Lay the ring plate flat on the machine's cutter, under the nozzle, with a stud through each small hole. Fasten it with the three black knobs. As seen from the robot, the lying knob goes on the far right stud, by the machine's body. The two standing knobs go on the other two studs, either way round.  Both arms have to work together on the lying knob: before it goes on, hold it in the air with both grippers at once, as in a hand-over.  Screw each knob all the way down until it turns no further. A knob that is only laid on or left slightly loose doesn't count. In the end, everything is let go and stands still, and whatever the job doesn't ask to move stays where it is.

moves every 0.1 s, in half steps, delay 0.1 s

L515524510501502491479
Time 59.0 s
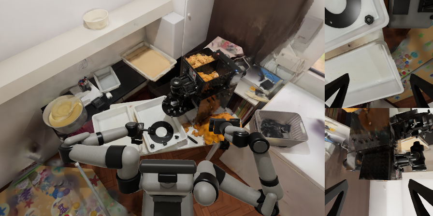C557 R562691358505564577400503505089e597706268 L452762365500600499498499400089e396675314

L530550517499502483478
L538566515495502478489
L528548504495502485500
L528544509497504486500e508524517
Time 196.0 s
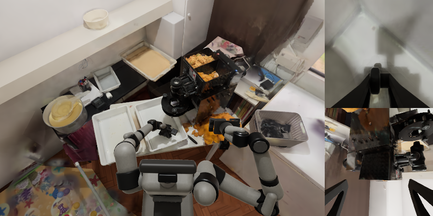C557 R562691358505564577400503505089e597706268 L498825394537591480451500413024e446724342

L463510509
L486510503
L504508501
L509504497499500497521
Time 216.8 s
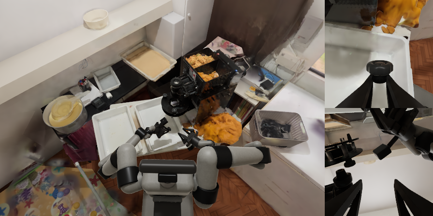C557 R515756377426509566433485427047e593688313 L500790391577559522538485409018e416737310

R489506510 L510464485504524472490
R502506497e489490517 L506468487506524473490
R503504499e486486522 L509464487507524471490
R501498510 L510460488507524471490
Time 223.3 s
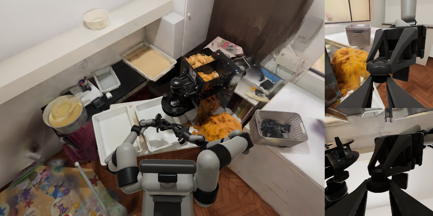C557 R505759386426507567433484428030e581691328 L507764385597500476476499403020e424740316

hold
hold
hold
hold
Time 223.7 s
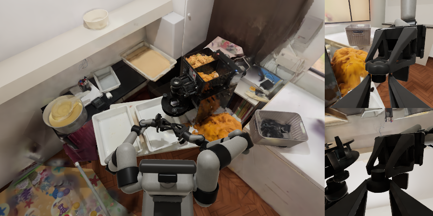C557 R505758386426506567432484428030e581691328 L507764385597500476476499403025e424740316

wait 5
L500500500500500500515
L500500500500500500515
L497500501500500500509
L494500501
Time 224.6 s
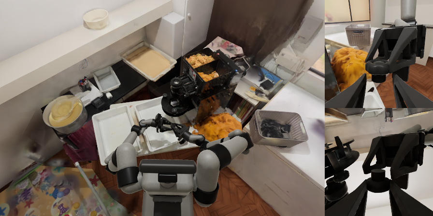C557 R505758386426506567432484428030e581691328 L507764385597500476476499403039e423740316

L492500502
L489502502e489486510
R525492516497510493500 L470502506e483482511
R547482534496520488500 L452502514
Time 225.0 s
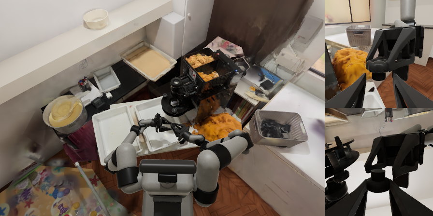C557 R506759386428509568431484429030e582689328 L505764385597499476476499403039e422739317

R561472542496524488500 L447502515
R563470546499524487500 L452502519501498503500
R560472544497524486500 L458502520501496503500
R557474540496524488500 L461500522501494503500e482478512
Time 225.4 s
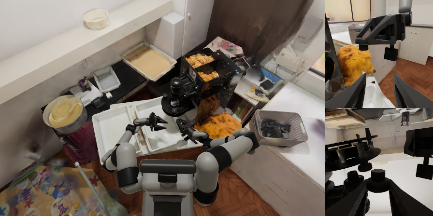C557 R518755394441517579419489442030e584681325 L495764389597500478478499403039e419736318

R556472542498524489500 L467500524499486504500e473474504
R557474545496524488500 L471502529499478509500
R552474541496522488500 L477502523499476509500
R542474552496524488500e506478487 L481504526499474509500
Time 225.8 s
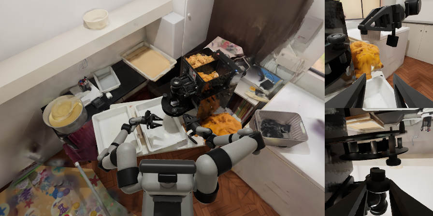C557 R529751402457525587410495456030e586675323 L489763395599504491490500400039e415732317

R535478564496526488500e501486498 L476510530498470511500
R522482550497518493500 L480512520496480509500
R507496548497514493500 L480508523497480508500
R498498565496516492500 L479508532499472509500
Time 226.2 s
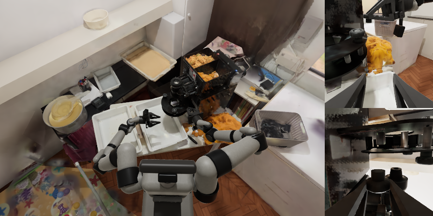C557 R535749412472531591405501470030e585672323 L485764400599509508508499400039e411730315

R492492559498514496500 L482506524499478509500
R487496556496512495500 L484510521496480509500
R490504563494514494500 L485510526496476509500
R488496562496512495500 L488508521499478509500
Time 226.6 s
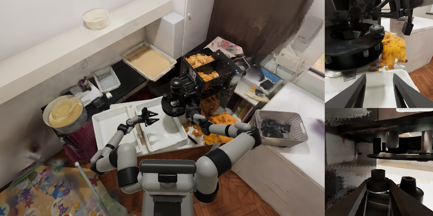C557 R534749425483535592402504481030e581673328 L482764407596515525525499403039e409729313

R484496547 L493510529499478509500
R490504534 L501510534496476509500
R497502527 L505506529496482507500
R492502519 L515498522501490503500
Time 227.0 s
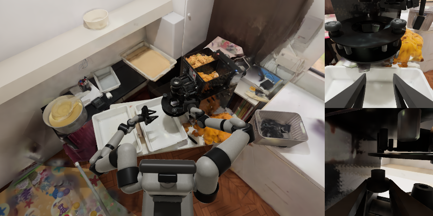C557 R533748433487535593402506483030e578675332 L481765413590521539540499408039e408729313

R490504515 L516500520501492503500
R493502514 L515500517498492503500
R495500511 L512500515498494503500
R496500509 L511498512501496503500
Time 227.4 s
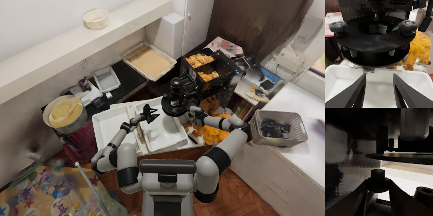C557 R532749436486535593402506483030e576676334 L483765416587523543545499411039e410730314

R496500509 L512498510501496503500
R495500508 L509502508499496502500
R493502507 L509500508499496502500
R495500508 L510500511499496502500
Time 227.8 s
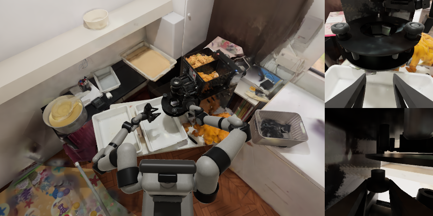C557 R532749437486535593402506483030e576677334 L484765418586523546547499412039e411730315

R496500507 L507500507
R498500503 L505500503
hold
R496500502
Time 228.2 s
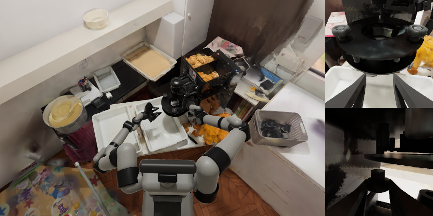C557 R532749438486535593402506483030e575677335 L485765419585523546548499412039e412731316

R496500502
hold
hold
hold
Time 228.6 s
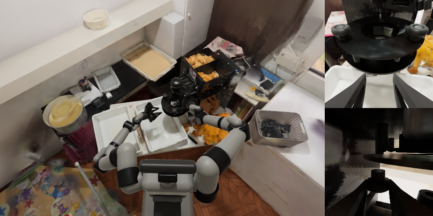C557 R531749438486535592402505483030e575677335 L485765419585524547548500412039e412731316

hold
R496502509
R495504518
R495502516
R493504510
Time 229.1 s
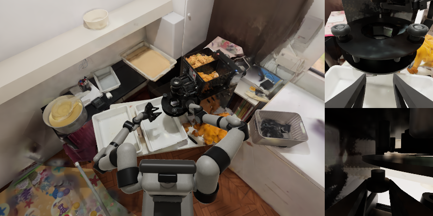C557 R531749441486535593402505483030e574678336 L485765419585524547548499412039e412731316

R495504511
R497504512
R495502511
R496504509
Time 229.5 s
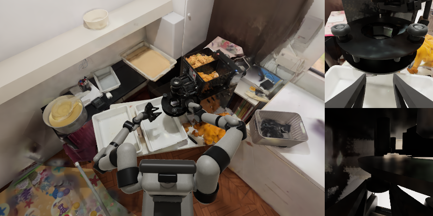C557 R530750443486535593402505483030e573680337 L485765419585524547548499412039e412731316

R498504511
R498504506
hold
hold
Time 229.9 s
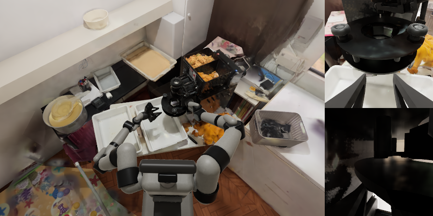C557 R530750444486535592402505483030e572681338 L485765419585524547548500412039e412731316

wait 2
R500504500
R500508500
R500510500
R500510500
R500510500
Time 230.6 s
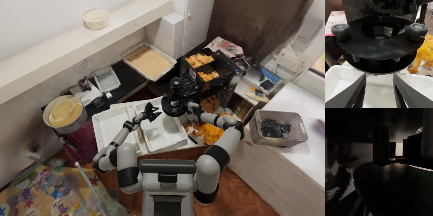C557 R530752444486536592402505483030e571682338 L485765419585524547548500412039e412731316

R501512498
R501508498
R501508498
R501506498
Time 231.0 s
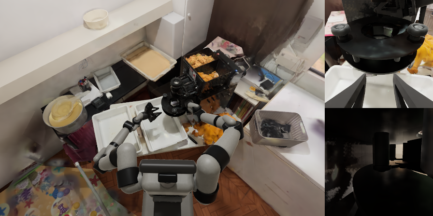C557 R530753444486536592402504483030e571682339 L485765419585524547548500412039e412731316

R501506498
R501504498
R501504498
R501504498
R500504500
R501504498
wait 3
R500502500500506500490
R500500500500510500490
